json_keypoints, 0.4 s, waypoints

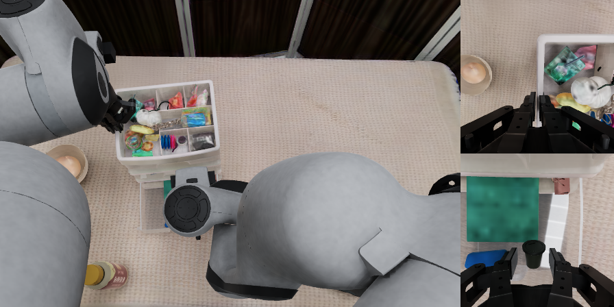R 302 52 38, 17 3 -99, 14 -99 0, 40. L 442 222 232, 1 -1 -100, 14 -99 1, 5. Camera 147 -21 841, 36 1 -93, 2 -100 0
{"right": {"points": [281.7, 48.8, 156.7, 297.6, 81.9, 38.5, 306.2, 22.1, 38.3]}, "left": {"points": [441.4, 222.5, 352.1, 443.9, 209.4, 232.1, 440.4, 234.3, 232.0]}}

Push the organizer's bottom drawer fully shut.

{"right": {"points": [282.3, 49.3, 156.2, 298.2, 81.4, 37.8, 306.8, 21.6, 38.1]}, "left": {"points": [441.6, 222.7, 352.1, 443.8, 212.2, 232.1, 441.0, 232.0, 232.0]}}
